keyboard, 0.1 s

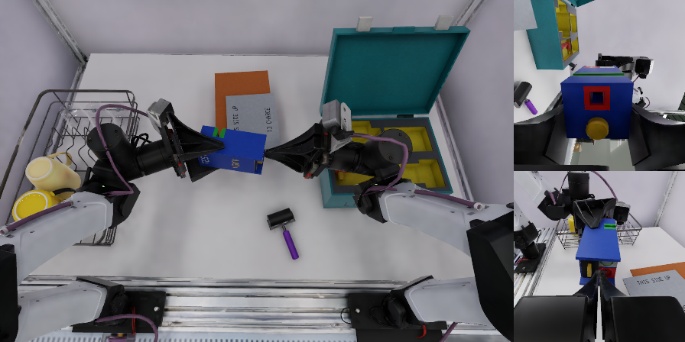R 28 493 271, -98 -15 11, 12 -1 99, 0. L -75 503 277, 92 4 39, 3 -100 3, 60. Camera 728, 0 90 43, 100 0 0

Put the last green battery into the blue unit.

R> a1 f1 s4 L> x20
